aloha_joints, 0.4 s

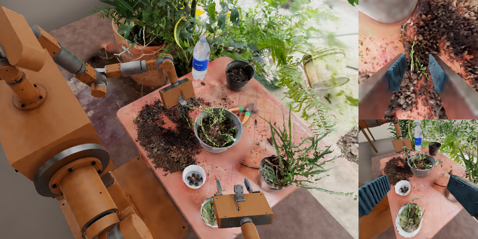R joints 104 -73 -55 -104 73 110 -60, 386 -343 297, 44 75 -50, 86 -50 0, 88. L joints -114 -94 119 -74 -34 85 64, 507 114 60, -4 -47 -88, -100 7 0, 33. Camera 67 -482 1189, 30 43 -85, 82 -57 0
[-1.997, -1.643, 2.078, -1.297, -0.589, 1.489, 1.113, 0.38, 1.821, -1.273, -0.963, -1.821, 1.275, 1.917, -1.042, 1.00]

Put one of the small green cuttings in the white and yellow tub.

[-2.049, -1.647, 2.068, -1.212, -0.632, 1.485, 1.201, 0.37, 1.821, -1.273, -0.963, -1.821, 1.275, 1.917, -1.042, 1.00]
